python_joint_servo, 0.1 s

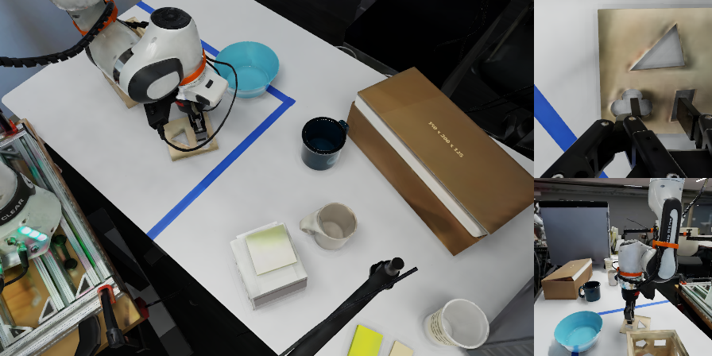R joints -3 23 2 -148 -8 171 24, 422 -1 27, -2 -1 -100, 32 95 -1, 41. Camera 219 -544 842, 28 36 -89, 79 -61 0
arm.servo_j([-0.053, 0.407, 0.027, -2.582, -0.137, 2.981, 0.422])
arm.gripper.move(0.041)

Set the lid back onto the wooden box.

arm.servo_j([-0.040, 0.444, 0.016, -2.575, -0.141, 3.035, 0.433])
arm.gripper.move(0.040)
